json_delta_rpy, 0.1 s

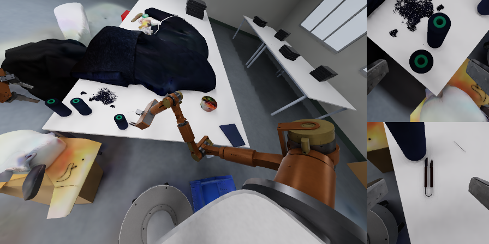R 669 -55 118, 32 38 -87, 77 -64 1, 84. L 871 351 201, 14 -49 -86, -97 -26 0, 84. Base. Head -29 64. Camera 331 -22 703, 35 -42 -84, -40 -88 27

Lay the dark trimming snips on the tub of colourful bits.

{"right": {"position": {"x": 1.0, "y": 1.1, "z": -6.3}, "rotation": {"roll": 0.1, "pitch": 0.1, "yaw": -0.2}}, "left": {"position": {"x": 2.2, "y": 0.0, "z": -8.3}}, "base": {"forward": 0.1, "left": -0.1, "turn_left": 0.1}}
